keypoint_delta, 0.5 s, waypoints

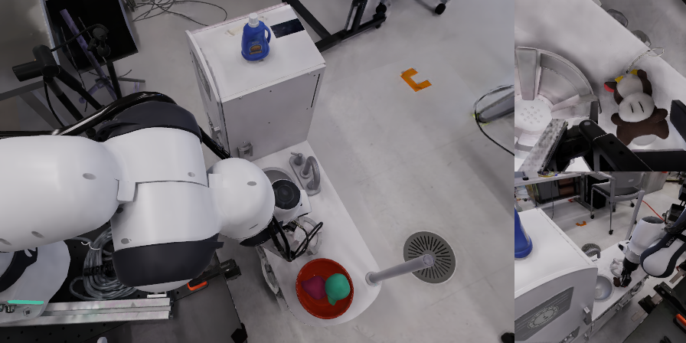R 45 1007 290, -4 99 10, -87 -8 48, 69. Camera 1046, 0 91 42, 100 0 0

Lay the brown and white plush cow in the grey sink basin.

R501501501440494532559505467
